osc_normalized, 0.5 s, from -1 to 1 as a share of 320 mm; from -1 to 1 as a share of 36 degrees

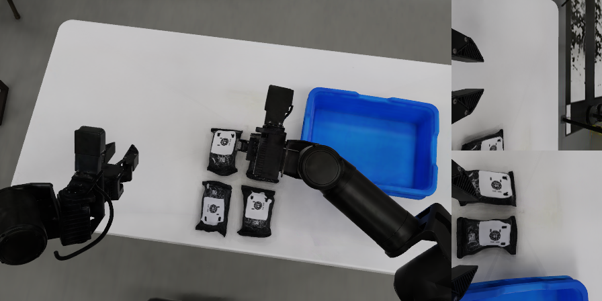R 484 -41 137, 35 -1 -94, -5 -100 -1, 83. L 411 268 209, 70 1 -71, 1 -100 0, 36. Camera 145 2 1110, 31 5 -95, 14 -99 0

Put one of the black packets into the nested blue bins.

[0.059, -0.010, -0.307, -0.010, -0.001, 0.005, -0.62, 0.000, 0.000, 0.000, 0.000, 0.000, 0.000, 0.30]
